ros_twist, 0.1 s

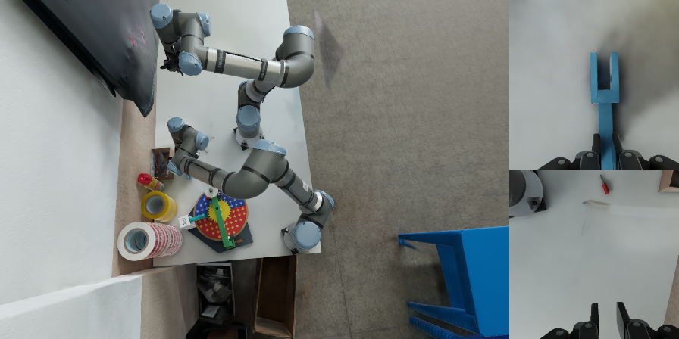R 195 -546 390, 0 1 -100, 98 -19 0, 20. L 361 -286 17, 12 28 -95, 92 -40 0, 13. Camera 219 244 1429, -11 -24 -96, -91 42 0

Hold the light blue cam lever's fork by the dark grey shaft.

right_twist: {linear: {x: 0.000, y: 0.000, z: 0.000}, angular: {x: 0.00, y: 0.00, z: 0.00}}
right_gripper: {position: 0.020}
left_twist: {linear: {x: 0.002, y: 0.000, z: 0.044}, angular: {x: 0.00, y: 0.00, z: 0.00}}
left_gripper: {position: 0.000}
